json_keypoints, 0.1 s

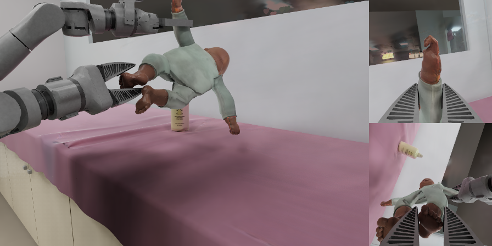R 437 -33 247, 98 16 15, -20 34 92, 55. L 689 37 416, 98 -21 4, -20 -97 -15, 51. Camera 17 -610 275, 71 68 -20, 69 -72 0
{"right": {"points": [319.6, -51.6, 228.6, 444.1, -45.8, 212.6, 429.2, -20.0, 281.3]}, "left": {"points": [571.5, 62.6, 410.9, 681.4, 2.8, 410.6, 695.9, 71.4, 421.4]}}

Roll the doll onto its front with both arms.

{"right": {"points": [319.0, -47.8, 220.3, 439.9, -39.3, 218.6, 434.1, -22.0, 248.2]}, "left": {"points": [572.8, 81.2, 384.8, 684.7, 36.2, 393.9, 692.4, 66.5, 395.7]}}
